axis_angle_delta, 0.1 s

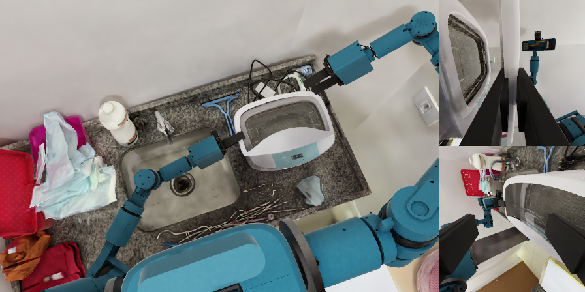R 416 -424 335, -3 84 -55, 0 -55 -84, 69. L 374 -199 220, 13 -98 14, -3 14 99, 6. Camera 58 -28 1241, 29 -9 -95, -31 -95 0

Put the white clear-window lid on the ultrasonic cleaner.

right position: 0.1 -3.1 -0.7; rotation: -0.76 -0.16 -0.63 6.8; gripper: 7.0
left position: 0.7 0.0 -3.1; rotation: 0.10 0.79 0.60 0.9; gripper: 0.0
